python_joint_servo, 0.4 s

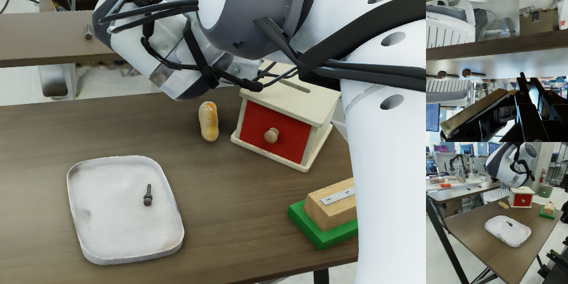R joints 1 60 7 -82 38 206 -35, 869 -25 157, 84 -15 -53, 17 99 -1, 12. Camera -97 213 690, 74 -22 -63, -17 -98 15
arm.servo_j([0.017, 1.047, 0.127, -1.424, 0.667, 3.603, -0.608])
arm.gripper.move(0.012)

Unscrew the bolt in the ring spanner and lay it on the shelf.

arm.servo_j([0.016, 1.040, 0.128, -1.434, 0.670, 3.592, -0.608])
arm.gripper.move(0.003)
